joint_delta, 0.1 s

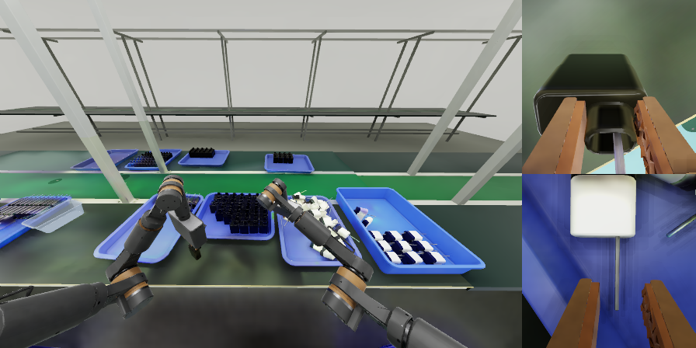R joints 157 -120 51 50 -1 -109 -101, 582 -121 66, 32 -22 -92, -57 -82 0, 16. L joints -130 -94 135 -116 -35 141 -33, 420 252 94, -3 1 -100, -58 -82 1, 17. Base. Camera 96 0 613, 85 0 -53, 1 -100 0

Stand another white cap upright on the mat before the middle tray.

R499502500499500504499501 L503506502494500497499483 B500500500
